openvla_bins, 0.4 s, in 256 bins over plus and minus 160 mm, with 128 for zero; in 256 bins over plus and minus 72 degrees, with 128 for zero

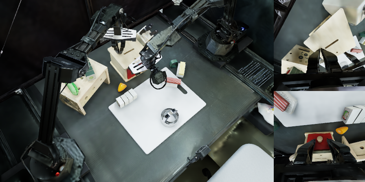R 13 -99 943, -20 29 94, -82 48 -32, 41. L -80 -179 930, 0 51 86, 100 4 -2, 0. Camera 833, 0 -51 -86

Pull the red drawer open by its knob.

128 127 128 128 128 128 179 128 128 129 128 128 128 0
